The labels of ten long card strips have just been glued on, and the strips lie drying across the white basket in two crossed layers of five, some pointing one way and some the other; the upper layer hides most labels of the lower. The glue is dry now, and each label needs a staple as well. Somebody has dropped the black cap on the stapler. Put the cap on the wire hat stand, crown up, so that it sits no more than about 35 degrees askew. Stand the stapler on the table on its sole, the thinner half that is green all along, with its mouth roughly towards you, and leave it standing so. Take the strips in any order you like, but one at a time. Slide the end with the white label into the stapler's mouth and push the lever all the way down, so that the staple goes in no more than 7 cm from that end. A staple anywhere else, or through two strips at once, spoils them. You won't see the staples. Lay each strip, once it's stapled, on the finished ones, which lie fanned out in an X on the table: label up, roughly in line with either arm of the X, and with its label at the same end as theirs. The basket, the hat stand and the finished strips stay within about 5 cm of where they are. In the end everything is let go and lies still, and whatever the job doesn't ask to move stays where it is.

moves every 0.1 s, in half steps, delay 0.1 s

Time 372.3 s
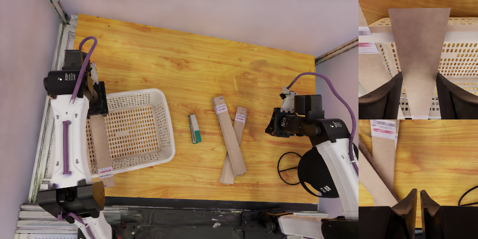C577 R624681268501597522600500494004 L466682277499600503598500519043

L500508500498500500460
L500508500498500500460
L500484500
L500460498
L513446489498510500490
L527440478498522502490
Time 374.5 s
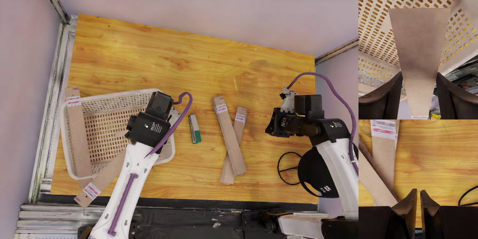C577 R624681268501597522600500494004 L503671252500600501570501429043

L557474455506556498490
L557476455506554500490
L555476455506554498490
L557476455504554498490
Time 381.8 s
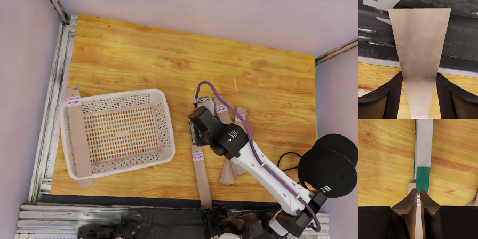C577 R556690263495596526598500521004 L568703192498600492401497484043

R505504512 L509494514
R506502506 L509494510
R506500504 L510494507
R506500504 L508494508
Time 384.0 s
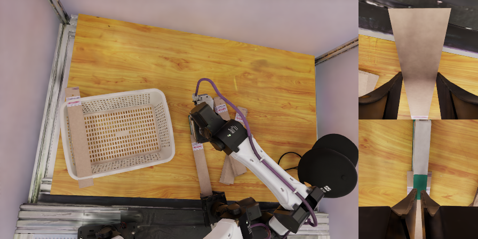C577 R557692265494597524597500522004 L568701203501600492402500483043

R504514500 L493520512
R504514500 L493520510504502504490
R506514500 L490526509506502506490
R506510500 L488530507508500508490
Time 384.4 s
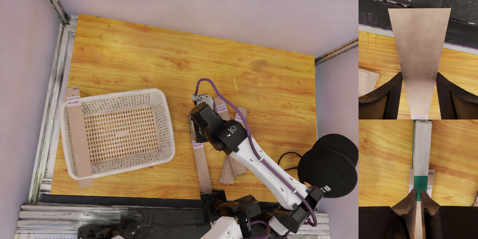C577 R557693265494597525597500522004 L568702205502600492401501483043

R502506500 L484536505509500510490
L482534503507500510490
L480532501505500510490
L478528499505500510490
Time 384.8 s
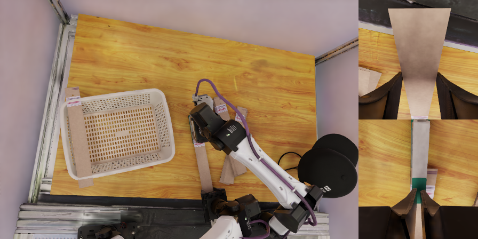C577 R558694265494597524598500522004 L569703206503600495401502483043

L478526497503500510490
L476526497503500510490
L476526497503500510490
L478522497503500510490
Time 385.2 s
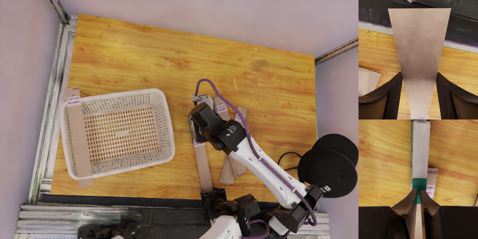C577 R558694265494597524598500522004 L568704206502600496401502483043

L488514497500500506490
L496506498
L498502496
L498502494
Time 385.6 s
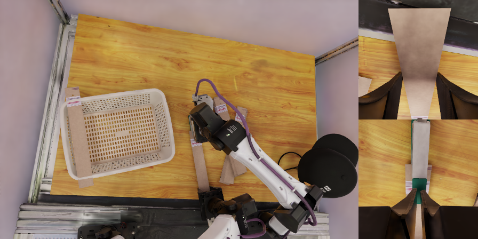C577 R558694265494597524598500522004 L566706207499600497401499483043

L498500494
L500500496
L500500496
L502498496
R502508498 L502500496
R502520498 L502498496
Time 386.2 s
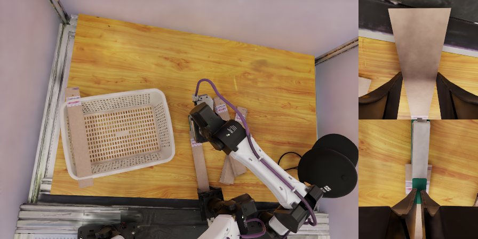C577 R558694265494597524598500522004 L566706207499600497401499484043

R502532496 L502498496
R500542498 L502500496
R504552496
R506556498
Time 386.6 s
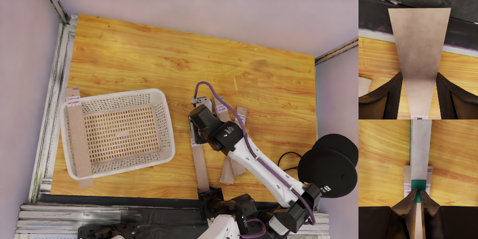C577 R558699263494597523597501522004 L566706207499600497401499484043

R508566498
R508572500
R508584498498502494500
R510594497496502492500
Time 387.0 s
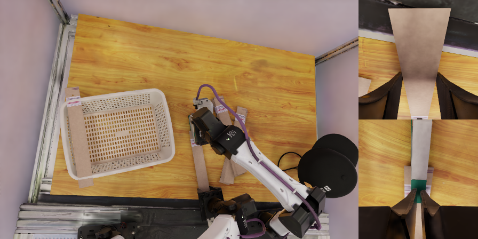C577 R558699263491596527597503522004 L566706207499600497401499484043

R510604497496502492500
R512612495493502490500
R512620495493502490500
R512626493491502488500
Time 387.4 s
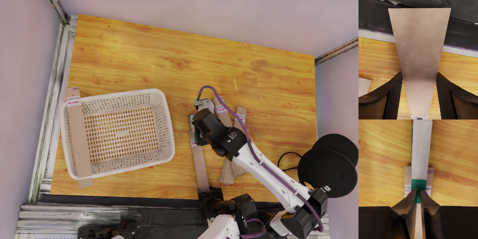C577 R558699263489595528597505523004 L566706207499600497401499484043

R512628495491502488500 L502498498
R510626497491502488500 L502498498
R510624497491502488500 L502498498
R508622500491502488500 L502498498
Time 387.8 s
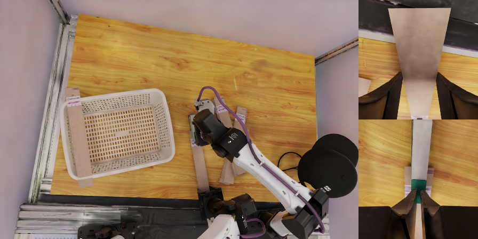C577 R558699263488595529597505523004 L566706207499600497401499483043

R510622499491502488500 L502498498
R510624497491502488500 L502498498
R510626497491502488500
R510628497491502488500 L502498498
R508626500491502488500 L502498498
R508628500491502488500
R508628500491502488500
R510630499491502488500
R510632499491502488500
R508632500491502488500
R500500500500500500500
hold
R504514498
R504516496
R504514496
R504514496
R506512496
R506512496
R504512496
R504512496
R504512496
R504512496
R504512494
R504512496
R504512496
R506512496
R506490496492502492500
R508468496487502487500
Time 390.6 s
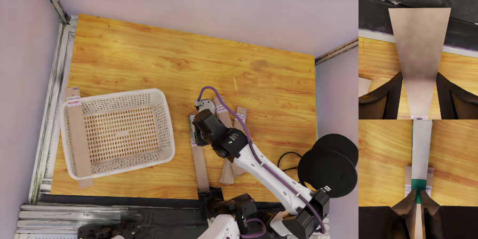C577 R558699263488595530597505523004 L567706207499600497401499483043

R534458498487504487500
R564464496485508487500 L496500504
R576484490485508487500 L495500510506502504490
R588478497489510491500 L495500512508502504490
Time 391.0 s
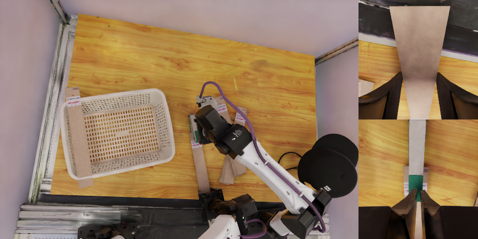C577 R563694264494597525598501519004 L567706205501600493402499483043

R588468499496508496500 L495500512508502504490
R578464495498506498500 L495500512508502504490
R578456501502506502500 L498496498506502502490
R580456505502506502500 L501490486
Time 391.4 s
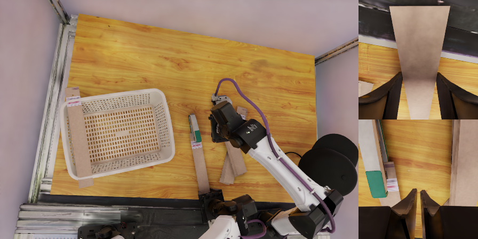C577 R576692264498598522599499513004 L567706204500600493401499483043

R568466502502504502500 L503490482
R572468504502506502500 L508486467504498500490
R576468503502506502500 L514484459
R560472500 L514482469504494498490
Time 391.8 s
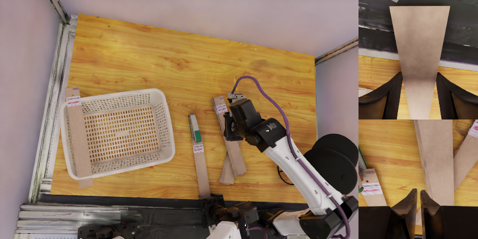C577 R586690265499598522600499509004 L568706199498600493401497486043

R566468504502504502500 L526478458504494498490
R570468504502504502500 L535474450502494496490
R578468501500506502500 L552462461502492498490
R584468501500506502500 L564458472502494500490
